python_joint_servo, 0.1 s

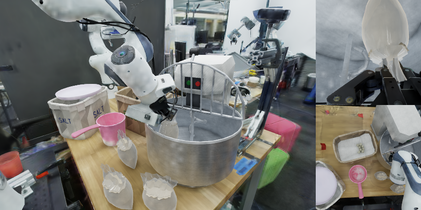R joints 13 13 -16 -133 91 168 -104, 591 -65 192, 56 14 -82, -24 97 0, 14. Camera 218 -506 508, 54 74 -40, 80 -60 -4
arm.servo_j([0.235, 0.219, -0.278, -2.322, 1.595, 2.930, -1.811])
arm.gripper.move(0.014)

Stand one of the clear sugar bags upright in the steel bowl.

arm.servo_j([0.237, 0.189, -0.284, -2.370, 1.575, 2.945, -1.790])
arm.gripper.move(0.000)
